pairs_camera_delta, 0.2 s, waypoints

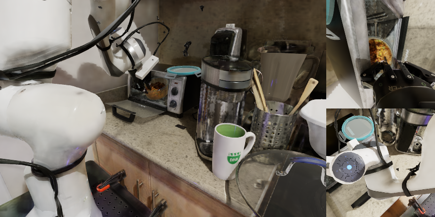R -84 -102 996, 33 62 71, -55 74 -39, 26. Camera 410, -1 -92 -39

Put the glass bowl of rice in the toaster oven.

position x=-17 y=-6 z=-32 rotation rx=-0.9 ry=+0.4 rz=+0.6 grip=-1
